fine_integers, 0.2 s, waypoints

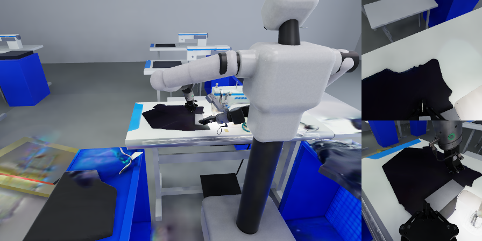R 302 254 44, 64 59 -49, 68 -74 0, 0. L 503 276 14, 41 -20 -89, -42 -91 0, 0. Camera -759 459 645, 87 -7 -48, -8 -100 0
30248,25378,4351,-22653,-8780,-13304,0,50305,27616,1401,28860,-6388,6957,0

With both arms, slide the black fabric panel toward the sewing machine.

30129,24965,4023,-22579,-8886,-13250,0,50242,27919,1328,28939,-6326,6905,0
